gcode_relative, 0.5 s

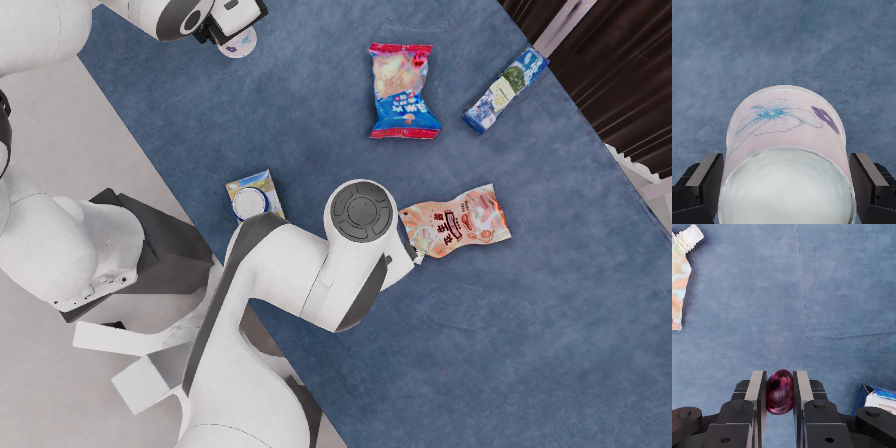R 376 -31 197, 0 0 -100, -100 1 0, 13. L 420 405 140, 0 0 -100, -100 0 0, 60. Camera 307 -93 1214, 5 10 -99, 81 -58 -1

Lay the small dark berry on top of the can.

T1 G91 G1 X-38.8 Y62.1 Z0.5 A-0.1 B0.1 C5.1 S12.7
T2 G91 G1 X0.0 Y0.0 Z0.0 A0.0 B0.0 C0.0 S59.9
